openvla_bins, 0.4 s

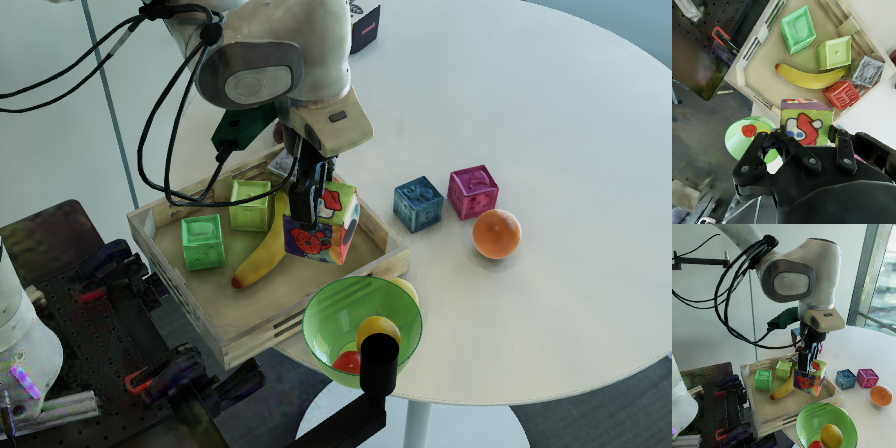R -25 -22 1189, 1 67 74, 26 -72 64, 69. Camera 1027, 0 -66 -75

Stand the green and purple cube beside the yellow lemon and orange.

155 134 120 128 128 128 83
